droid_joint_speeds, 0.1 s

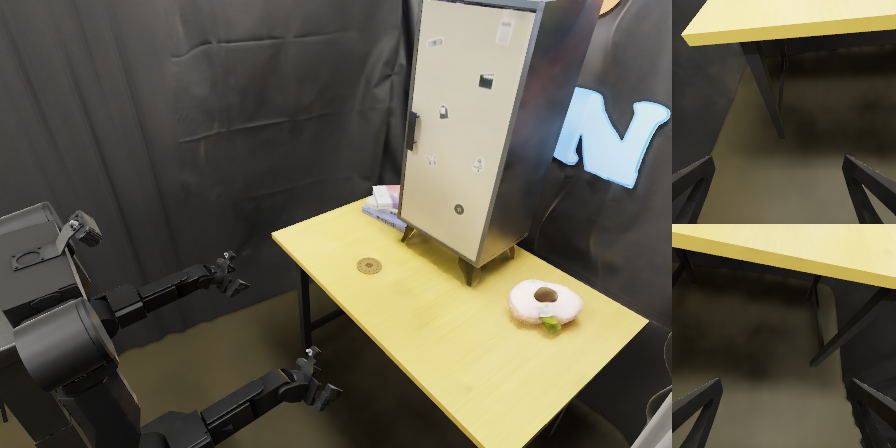R joints -5 9 0 -85 1 1 34, 603 -274 25, 83 -10 -55, 0 -98 17, 99. L joints 6 -8 0 85 1 0 -35, 605 268 24, 83 9 -56, 2 -99 -12, 99. Torso joints 60. Base. Camera 197 -842 1035, 50 65 -56, 79 -61 0

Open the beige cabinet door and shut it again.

[0.00, 0.00, 0.00, -0.01, 0.00, -0.03, 0.07, 0.01, 0.00, 0.00, 0.00, 0.04, 0.00, 0.00, -0.02, 0.01, 0.000, 0.000, 0.000, 0.00]
